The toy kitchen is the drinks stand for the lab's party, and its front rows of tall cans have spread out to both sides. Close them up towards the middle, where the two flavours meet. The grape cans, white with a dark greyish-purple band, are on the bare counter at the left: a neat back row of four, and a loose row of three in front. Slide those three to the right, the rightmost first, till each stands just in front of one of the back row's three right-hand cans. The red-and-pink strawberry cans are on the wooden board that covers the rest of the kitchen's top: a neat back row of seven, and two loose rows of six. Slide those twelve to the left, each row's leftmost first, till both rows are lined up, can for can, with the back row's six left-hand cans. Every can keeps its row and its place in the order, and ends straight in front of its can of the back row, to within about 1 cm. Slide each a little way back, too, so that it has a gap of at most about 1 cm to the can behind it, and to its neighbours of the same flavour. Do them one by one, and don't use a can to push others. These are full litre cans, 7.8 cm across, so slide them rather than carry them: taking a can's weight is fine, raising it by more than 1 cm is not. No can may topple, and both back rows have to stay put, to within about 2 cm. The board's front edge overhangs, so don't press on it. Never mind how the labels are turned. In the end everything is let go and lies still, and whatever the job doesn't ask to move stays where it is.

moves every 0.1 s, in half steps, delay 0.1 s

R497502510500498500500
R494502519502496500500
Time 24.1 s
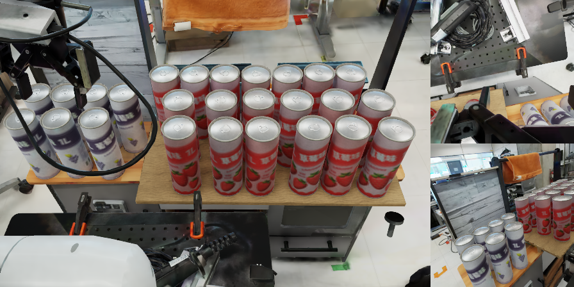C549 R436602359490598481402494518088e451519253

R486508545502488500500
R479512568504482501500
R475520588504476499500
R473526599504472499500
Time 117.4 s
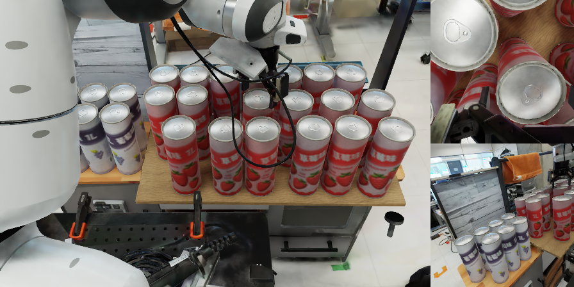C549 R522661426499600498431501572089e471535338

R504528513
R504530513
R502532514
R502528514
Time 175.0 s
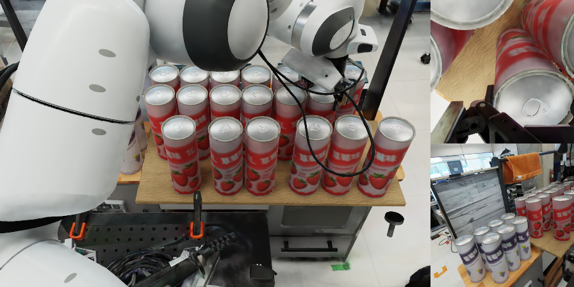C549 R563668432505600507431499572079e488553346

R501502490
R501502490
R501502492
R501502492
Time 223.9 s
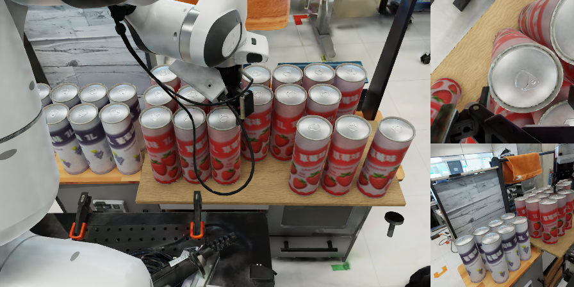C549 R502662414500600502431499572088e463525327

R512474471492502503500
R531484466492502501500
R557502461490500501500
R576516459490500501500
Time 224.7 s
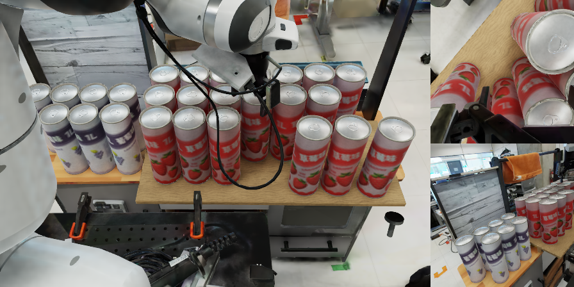C549 R517652411502600503432499574088e466523321

R560542475491496505500
R559542479491496507500
R561542481493496507500
R569542480493496507500
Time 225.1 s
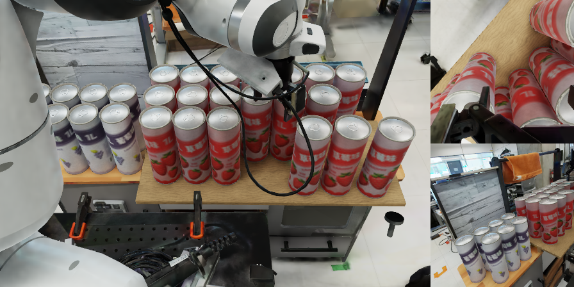C549 R528653408502600502432500574088e470524323

R577544478493496505500
R573544477493496505500
R561544479493496507500
R538542487493496507500
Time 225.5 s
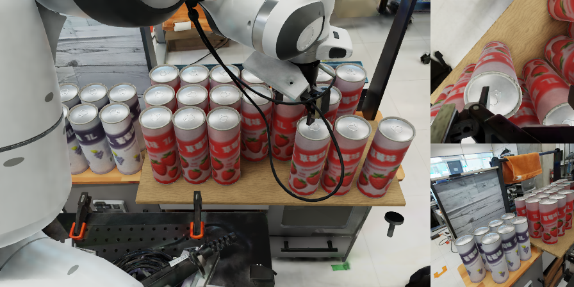C549 R542654405503600502432500574088e474527326

R528540489493496507500
R521540491493496507500
R520538488495496507500
R518538488495496507500
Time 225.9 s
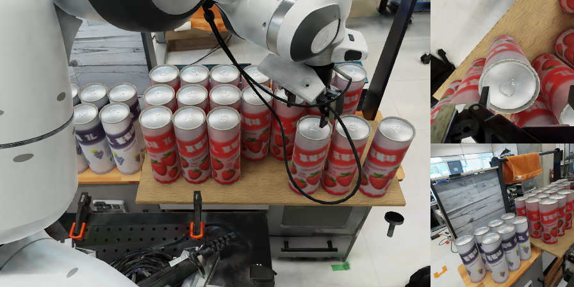C549 R548655405503600502432501574088e477529327

R514538488495496507500
R510536487495496507500
R509536489493496507500
R509536489493496507500
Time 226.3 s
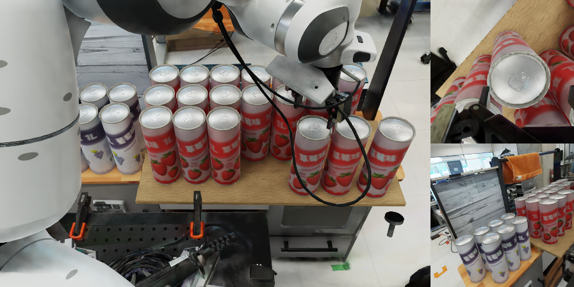C549 R551655404503600502432500574088e478530328

R503536488495496507500
R501536490495496507500
R497536490495496507500
R495536491495496507500
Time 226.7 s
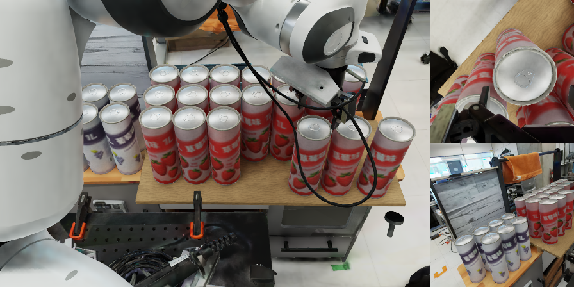C549 R553655404503600502432501573088e479531329

R491536491495496507500
R491536491495496507500
R489534491495496507500
R491534491495496507500
R493530491495498505500
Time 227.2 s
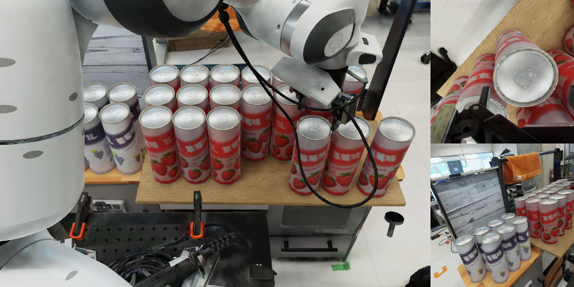C549 R553657403502600501432500573088e479531329

R497522496
R498510500
hold
R498494502
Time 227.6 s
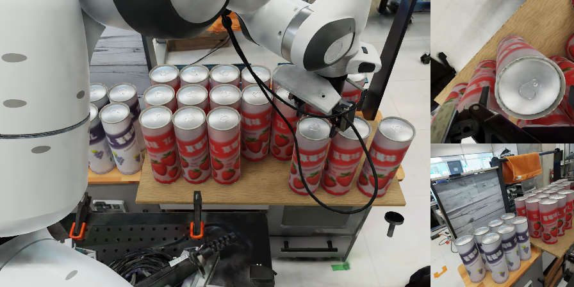C549 R553661402500600500431500572088e480533331

R498494500
R498496498
R499496496
R499498496
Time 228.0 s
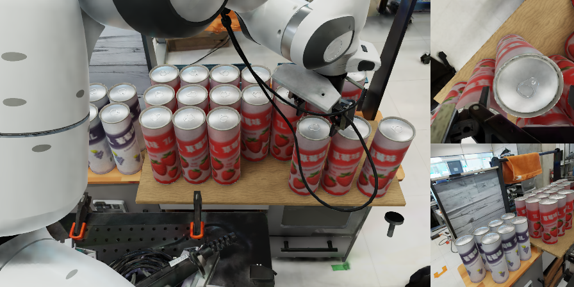C549 R553660403500600500431500572088e480533331

R496498498
R496498498
R496498498
R496498498
R496498498
R496498498
R496498498
R496498498
R496500498
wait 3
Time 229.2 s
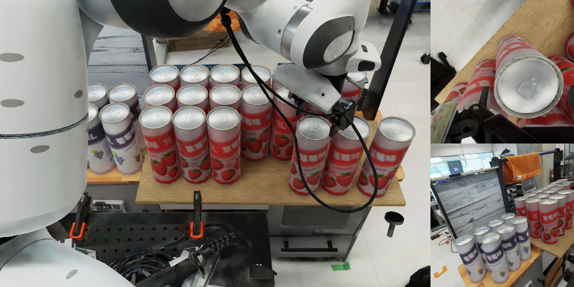C549 R553660402500600500431500572088e480533331

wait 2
R502502502
R504506502
R504510502
R504514502
R506518503
R505522505
R507526505
R507530507
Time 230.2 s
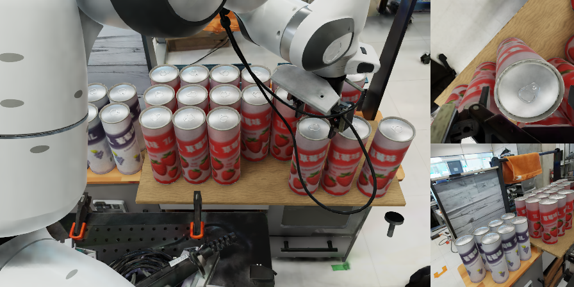C549 R552661402499600499431500572088e480533331

R511530507
R511532507
R511532507
R511530507
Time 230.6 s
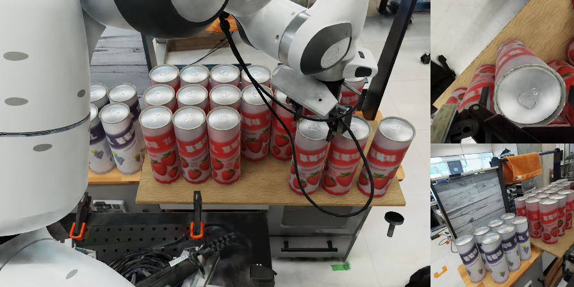C549 R551663401499600499431500573088e480534332

R511528507
R511528505
R511526505
R513524506
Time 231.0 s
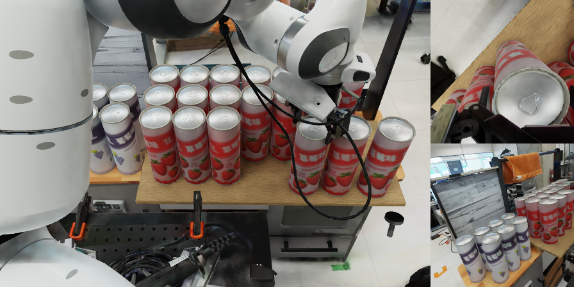C549 R551665401499600499431500573088e480534333

R513520508
R513516508
R513514508
R513514508
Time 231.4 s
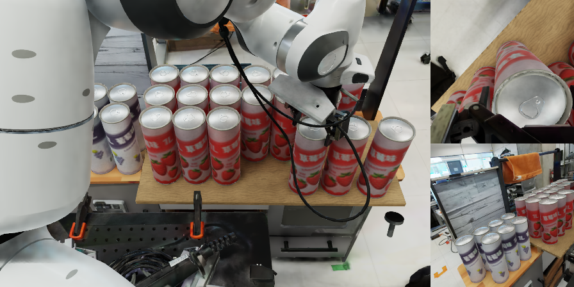C549 R551666401499600498432500573088e481535333

R513514508
R511514505
R509510505
R507504505
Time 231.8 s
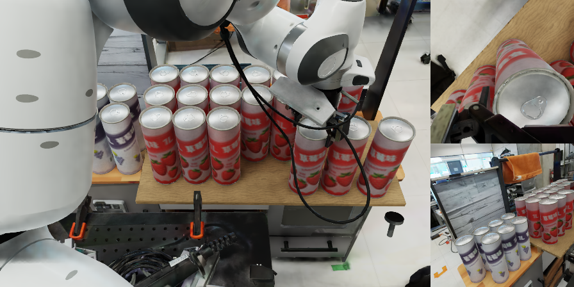C549 R552668401500600499432500573088e481535334

R505500505
R503496506
R501496504
hold
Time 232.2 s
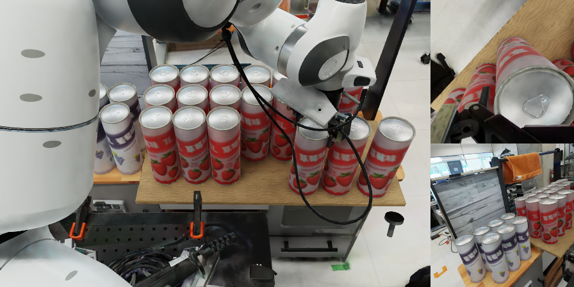C549 R553668402500600500431500573088e482536334

hold
hold
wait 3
R498500498500500500483
R498500498500500500483
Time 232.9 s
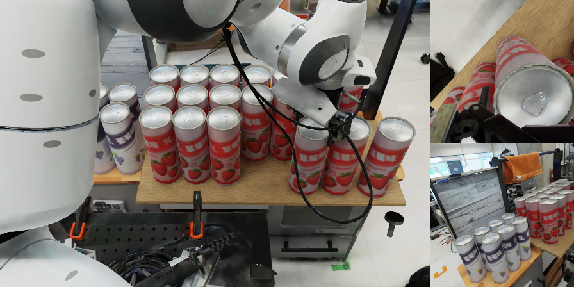C549 R553668402500600500431500572088e482536334

R498496498500500500485
R498492498500500500492
R498490498500500500492
R498486498500500500492
R498486498
R498486498
R498486498
R498486498
R498486498
R498486498
R498488498
R498488498
R498490498
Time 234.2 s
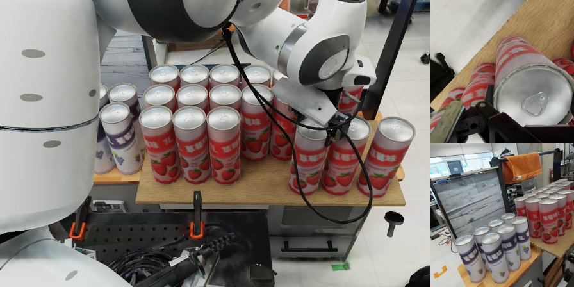C549 R553668402500600500431500572079e482536334

R500490500
R502492500
R502492500
R502492500
R502494500
R502494500
R502494500
R502494500
R502494500
R502494500
R504496502
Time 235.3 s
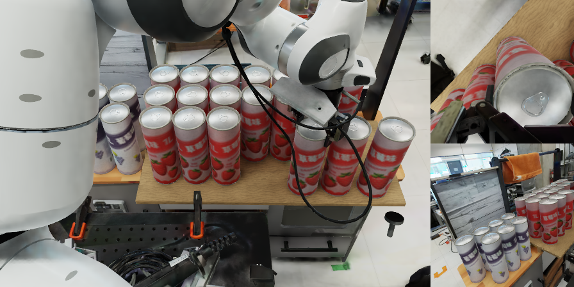C549 R552668402499600499431500572079e482536334

R504498502
hold
hold
hold
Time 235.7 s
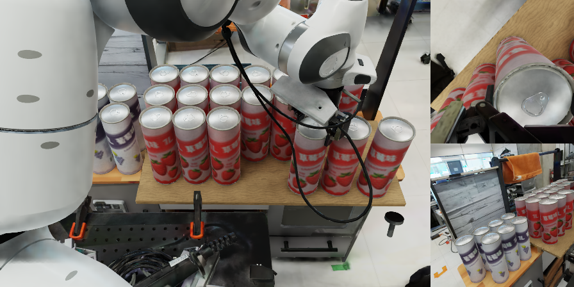C549 R552667402500600500431500573079e481535333

R496502503
R489502505
R473502509
R458500513
R444498515
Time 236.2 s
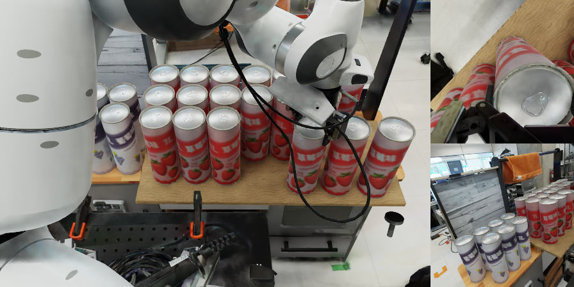C549 R551668403500600500430500572079e481535334

R433496518
R427496519
R425496519
R427496517
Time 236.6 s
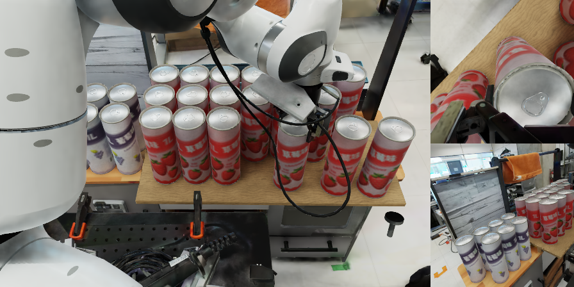C549 R541668406500600500429500571079e477534334

R430496515
R436496514
R442496513
R458496511
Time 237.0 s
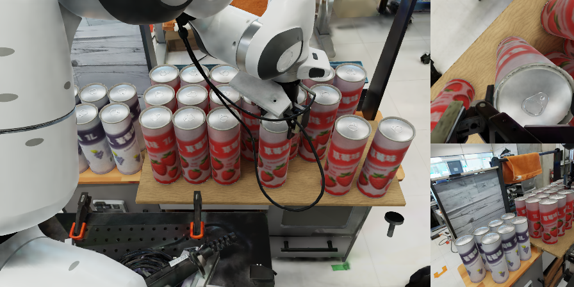C549 R532668408500600500429500571079e473532333

R466496510500504500490
R473496509
R475496509
R477496509
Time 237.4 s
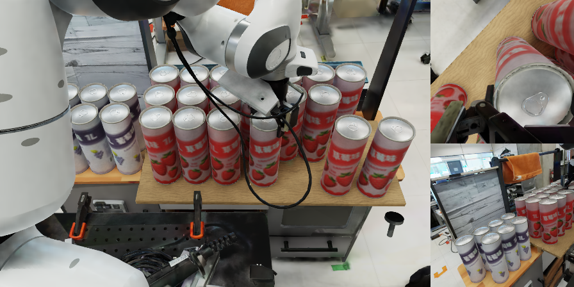C549 R526668409500600500429500571079e471531333

R475496509
R479496509
R481496508
R485496508
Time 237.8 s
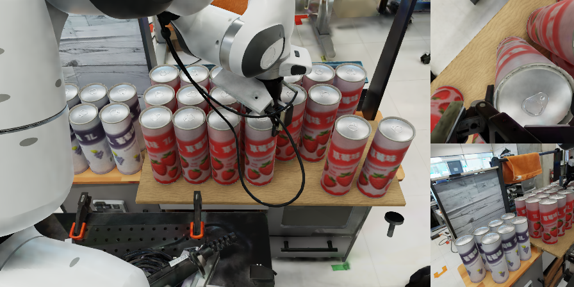C549 R523668410500600499429500571079e470531333

R489496507
R491498505
R493500505
R494502503
